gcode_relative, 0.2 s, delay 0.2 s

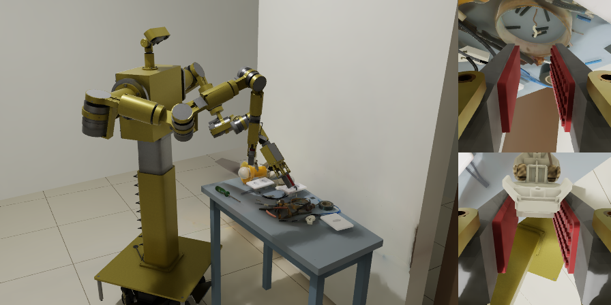R 518 -115 247, -13 23 -96, 21 -94 -26, 23. L 650 48 90, 62 -23 -75, 16 97 -16, 20. Camera 995 -1674 873, -32 88 -34, 94 35 0

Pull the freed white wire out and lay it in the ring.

T1 G91 G1 X0.0 Y0.0 Z0.0 A0.0 B0.0 C0.0 S0.0
T2 G91 G1 X0.3 Y2.2 Z-2.9 A0.0 B0.0 C0.0 S21.2
